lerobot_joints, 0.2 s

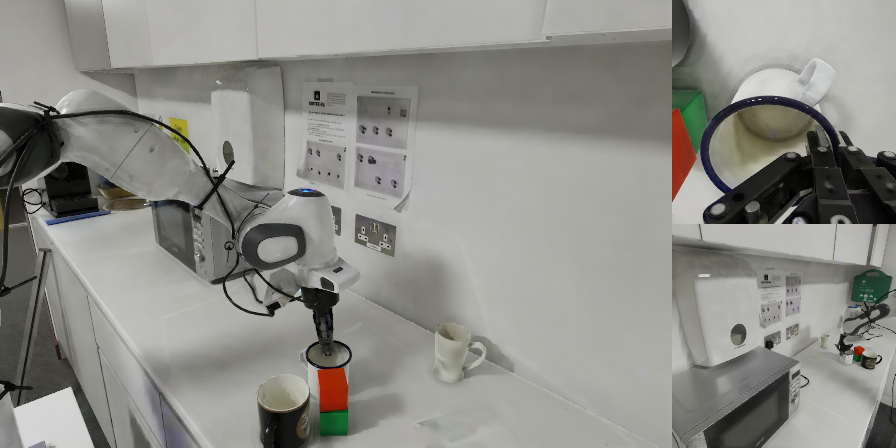R joints -14 11 -9 -119 0 137 17, 561 -238 65, 11 -8 -99, 62 78 0, 5. Camera 84 -779 578, 64 70 -31, 74 -67 2
{"j1.pos": -13.8, "j2.pos": 10.6, "j3.pos": -8.9, "j4.pos": -118.9, "j5.pos": -0.3, "j6.pos": 136.6, "j7.pos": 16.9, "grip.pos": 6}

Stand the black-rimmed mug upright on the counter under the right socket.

{"j1.pos": -13.8, "j2.pos": 10.1, "j3.pos": -8.9, "j4.pos": -118.3, "j5.pos": -0.3, "j6.pos": 135.3, "j7.pos": 16.8, "grip.pos": 0}
